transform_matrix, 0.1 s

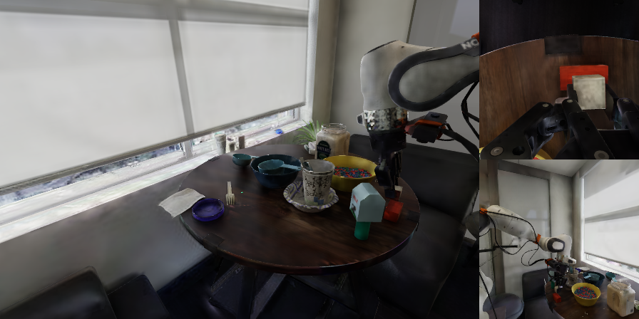R 426 -6 72, -21 -6 -98, -3 100 -5, 31. Camera 307 623 401, 68 -62 -39, -69 -72 -6
matrix: -0.977 -0.034 -0.212 0.426 -0.022 0.998 -0.060 -0.006 0.214 -0.054 -0.975 0.072; gripper: 0.031

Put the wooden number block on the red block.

matrix: -0.976 -0.038 -0.215 0.429 -0.026 0.998 -0.057 -0.006 0.217 -0.050 -0.975 0.072; gripper: 0.000
